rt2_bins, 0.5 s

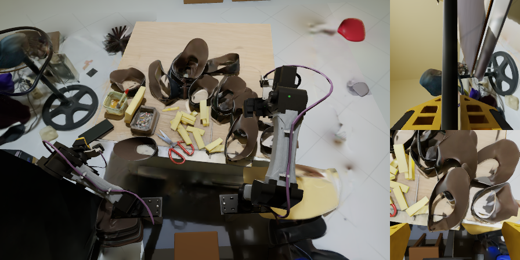R 276 -274 297, 46 1 -89, -2 -100 -2, 93. L 320 512 20, 98 13 -15, -15 -4 -99, 9. Camera -145 -29 963, 47 0 -88, -4 -100 -2

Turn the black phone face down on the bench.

0 128 128 128 128 128 128 0 130 128 121 128 128 127 189
